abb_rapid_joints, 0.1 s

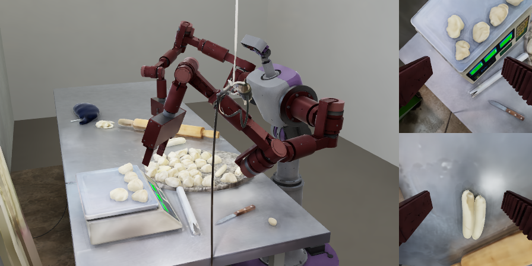R joints 49 53 -25 -96 110 80 42, 440 -316 77, 1 1 -100, 19 -98 -1, 79. L joints -28 67 -45 -58 -72 110 14, 664 390 267, 26 -26 -93, -71 -71 0, 80. Camera 978 1677 827, -32 -88 -34, -94 34 0
T_ROB_R: MoveAbsJ [49.4,53.4,-24.9,-95.5,110.4,79.8,41.6], vmax, fine, tool0;
T_ROB_R: g_MoveTo 79.2;
T_ROB_L: MoveAbsJ [-27.6,67.0,-45.2,-58.3,-71.6,110.1,13.8], vmax, fine, tool0;
T_ROB_L: g_MoveTo 79.6;

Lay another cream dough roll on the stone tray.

T_ROB_R: MoveAbsJ [48.6,53.6,-25.3,-95.7,109.8,78.6,41.9], vmax, fine, tool0;
T_ROB_R: g_MoveTo 43.8;
T_ROB_L: MoveAbsJ [-27.9,67.3,-45.0,-57.6,-71.5,109.9,13.7], vmax, fine, tool0;
T_ROB_L: g_MoveTo 79.9;
